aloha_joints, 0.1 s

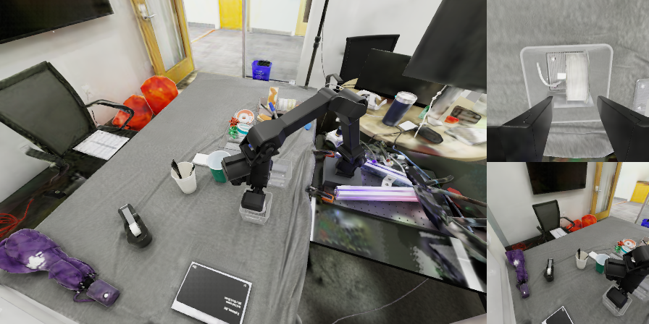R joints 40 120 97 -67 0 38, 303 260 119, -1 -1 -100, 4 -100 1, 43. Camera 243 611 667, 20 -64 -74, -95 -30 0
[0.706, 2.101, 1.697, -1.176, 0.000, 0.668, 0.49]

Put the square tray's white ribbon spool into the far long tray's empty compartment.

[0.700, 2.107, 1.685, -1.159, -0.006, 0.660, 0.49]
